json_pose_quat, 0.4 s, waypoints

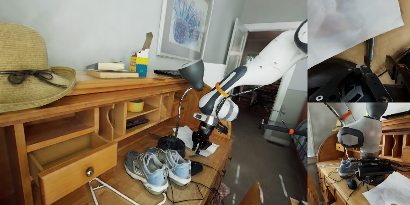R 514 -301 217, 15 22 -96, -81 59 0, 32. Camera 354 465 669, 50 -82 -27, -83 -54 11
{"arm": {"position": [0.514, -0.301, 0.217], "rotation": [0.118, -0.450, 0.883, 0.062], "gripper": 0.032}}

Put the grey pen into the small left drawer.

{"arm": {"position": [0.522, -0.298, 0.187], "rotation": [0.116, -0.441, 0.888, 0.060]}}
